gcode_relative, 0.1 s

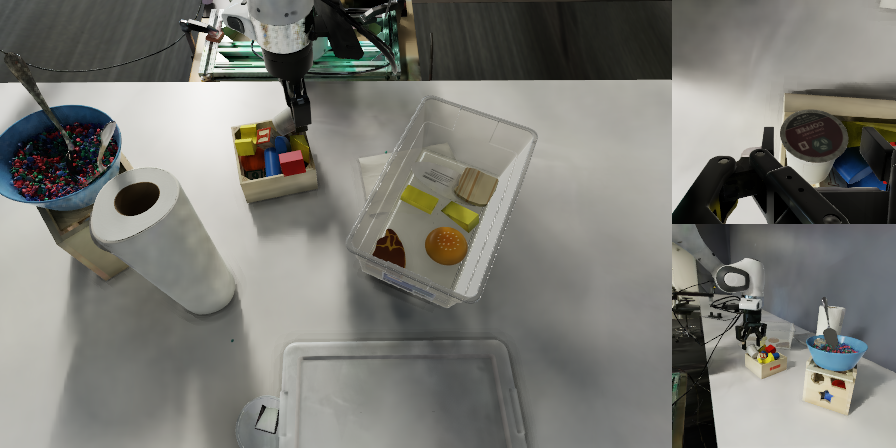R 381 26 93, -3 -1 -100, 95 30 -3, 67. Camera 918 110 670, -48 -2 -88, -1 100 -1

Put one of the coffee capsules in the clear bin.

G91 G1 X0.0 Y0.0 Z0.0 A0.0 B0.0 C0.0 S67.6
